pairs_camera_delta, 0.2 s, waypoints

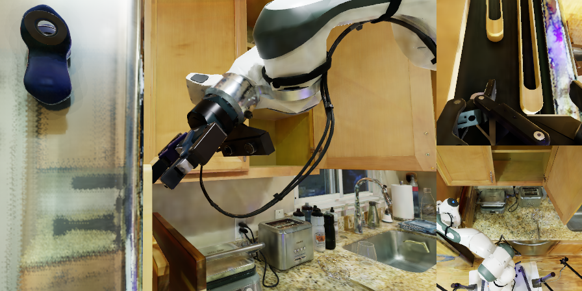R -91 54 312, -58 70 -41, 52 -7 -85, 84. Camera 545, -1 -100 7

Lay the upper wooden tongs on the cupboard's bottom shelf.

position x=-7 y=-3 z=-1 rotation rx=-0.3 ry=+2.0 rz=+0.4 grip=-40
